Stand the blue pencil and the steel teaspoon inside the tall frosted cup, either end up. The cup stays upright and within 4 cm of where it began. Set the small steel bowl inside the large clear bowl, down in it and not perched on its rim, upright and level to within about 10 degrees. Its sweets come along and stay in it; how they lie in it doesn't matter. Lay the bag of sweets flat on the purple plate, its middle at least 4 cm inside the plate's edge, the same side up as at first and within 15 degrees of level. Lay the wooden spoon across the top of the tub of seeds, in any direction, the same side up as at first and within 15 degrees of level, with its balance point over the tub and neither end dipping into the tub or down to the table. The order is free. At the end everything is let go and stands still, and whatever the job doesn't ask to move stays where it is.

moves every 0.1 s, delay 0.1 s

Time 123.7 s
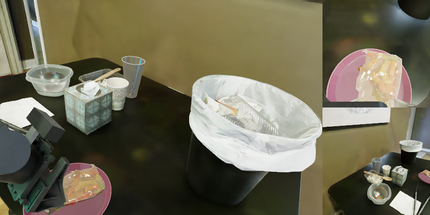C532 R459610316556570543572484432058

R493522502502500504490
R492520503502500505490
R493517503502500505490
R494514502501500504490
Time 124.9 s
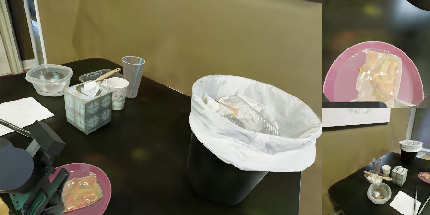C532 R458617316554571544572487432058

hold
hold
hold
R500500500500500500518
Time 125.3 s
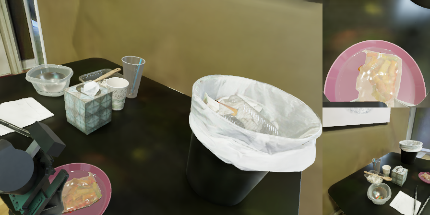C532 R457617316554572544572488432058

R500500500500500500518
R500500500500500500515
hold
hold
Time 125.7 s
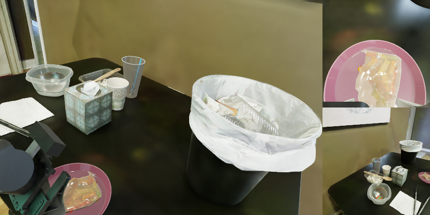C532 R457617316554572544572488432075

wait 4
R500497500
R500495500
R501487500
R505478499
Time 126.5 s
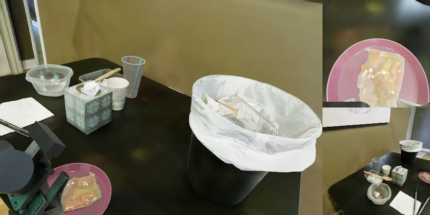C532 R455618317551573545573491432075

R511469497499500495500
R515464495498500494500
R515458495498500493500
R515455495497500492500
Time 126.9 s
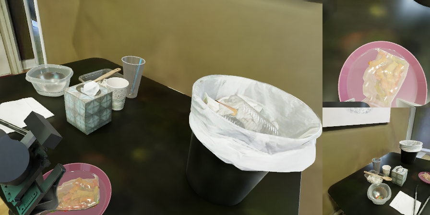C532 R454610317550574546573493432075

R514454495497500491500
R513455495497500492500
R512461496498500494500
R512467496498500495500
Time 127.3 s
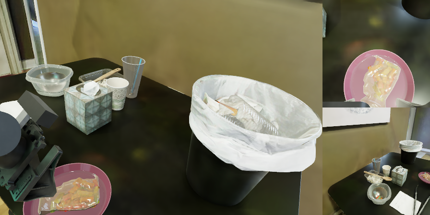C532 R454599317552573545573491432075

R512475497499500496500
R511481497499500496500
R509485497499500497500
R508488498499500497500
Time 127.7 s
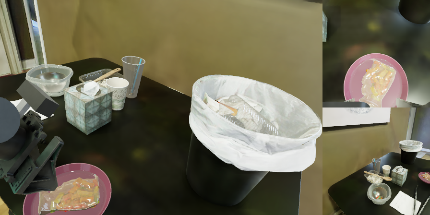C532 R456595317552573545573491432075

R508489498499500496500
R508489497499500496500
R508489497499500496500
R507490498499500497500
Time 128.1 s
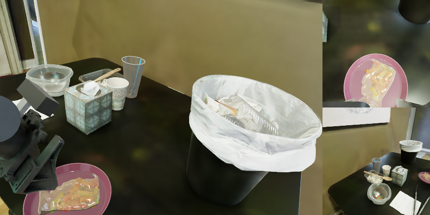C532 R456594317552572545573490432075

R504493499
R501497500
hold
hold
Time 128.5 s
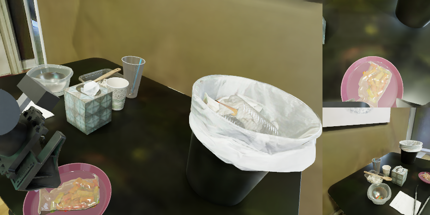C532 R458592316554572545572488432075

hold
hold
hold
hold
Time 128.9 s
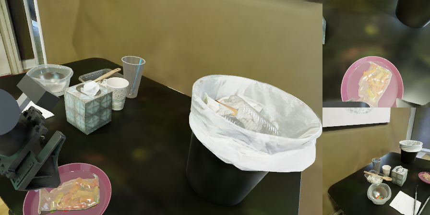C532 R458592316554572545572488432075

hold
hold
hold
hold
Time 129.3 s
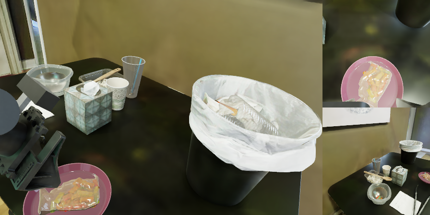C532 R458592316554572545572488432075

hold
hold
hold
hold
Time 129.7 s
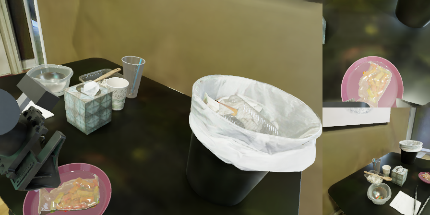C532 R458592316554572545572488432075

done
